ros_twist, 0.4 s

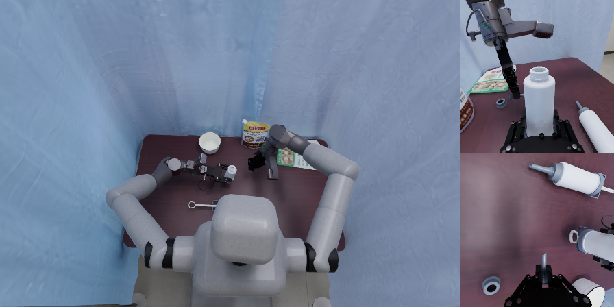R 456 -74 91, -14 39 -91, -11 91 41, 8. L 407 30 117, -9 -99 -14, -99 10 -7, 43. Camera -124 41 1285, 48 -1 -88, 2 -100 2

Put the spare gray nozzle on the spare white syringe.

right_twist: {linear: {x: -0.049, y: 0.048, z: 0.125}, angular: {x: 0.82, y: 0.82, z: -0.83}}
right_gripper: {position: 0.000}
left_twist: {linear: {x: 0.000, y: 0.000, z: 0.000}, angular: {x: 0.00, y: 0.00, z: 0.00}}
left_gripper: {position: 0.000}
